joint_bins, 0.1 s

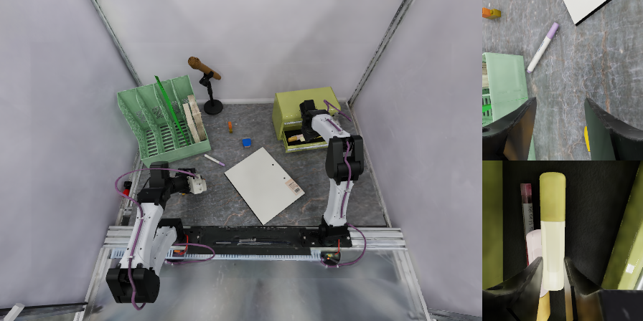R joints 7 121 95 -46 28 81, 473 -290 56, 33 -42 -85, -94 -26 -24, 22. L joints 1 40 31 -39 39 81, 220 227 131, 53 -63 -57, -80 -14 -58, 47. Camera -165 7 948, 49 3 -87, 1 -100 -3

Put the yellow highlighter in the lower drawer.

128 129 129 127 128 128 0 128 128 128 128 128 128 144
